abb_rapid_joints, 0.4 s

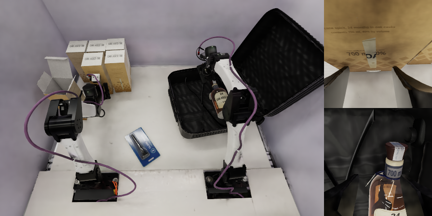R joints 6 131 124 -55 12 -13, 527 -289 125, 48 -16 -86, 21 -93 29, 62. L joints 6 113 50 43 2 1, 502 355 56, 93 7 -35, 7 -100 0, 62. Camera -108 10 852, 52 -2 -85, -1 -100 1
T_ROB_R: MoveAbsJ [6.1,131.3,123.7,-54.8,12.4,-12.8], vmax, fine, tool0;
T_ROB_R: g_MoveTo 61.8;
T_ROB_L: MoveAbsJ [5.6,113.2,49.9,43.0,1.9,0.8], vmax, fine, tool0;
T_ROB_L: g_MoveTo 62.0;

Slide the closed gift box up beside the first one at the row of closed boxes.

T_ROB_R: MoveAbsJ [4.6,131.9,123.4,-58.8,16.5,-11.1], vmax, fine, tool0;
T_ROB_R: g_MoveTo 61.7;
